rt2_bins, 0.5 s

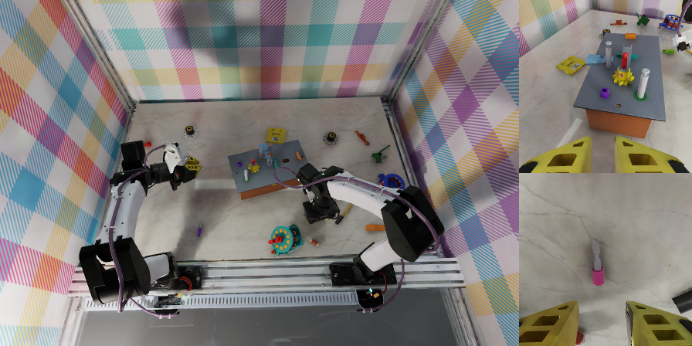R 176 -179 39, -8 -4 -100, 26 -97 2, 31. L 295 208 212, 43 -83 -37, -89 -45 -3, 14. Camera -162 21 959, 49 -1 -87, -2 -100 -1

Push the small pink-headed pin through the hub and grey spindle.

0 127 129 117 128 131 131 174 127 127 129 126 129 128 222
